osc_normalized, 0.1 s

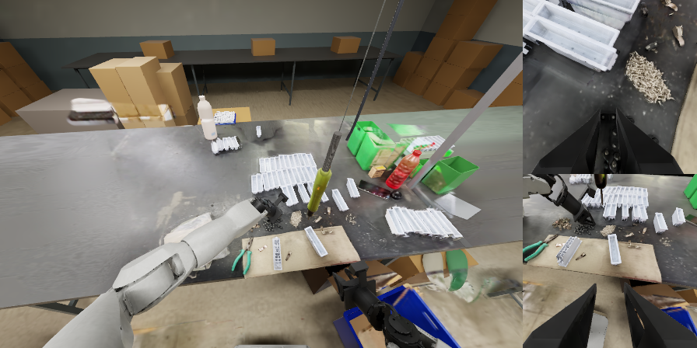R 340 -206 146, 79 21 -58, 25 -97 0, 42. L 659 -26 17, 35 -50 -80, -81 -58 0, 24. Base. Camera 156 61 804, 71 0 -70, 0 -100 0

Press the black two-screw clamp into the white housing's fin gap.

[0.000, 0.000, 0.000, 0.000, 0.000, 0.000, 0.02, -0.034, -0.007, 0.088, -0.011, -0.002, -0.017, 1.00, 0.000, 0.000, 0.000]
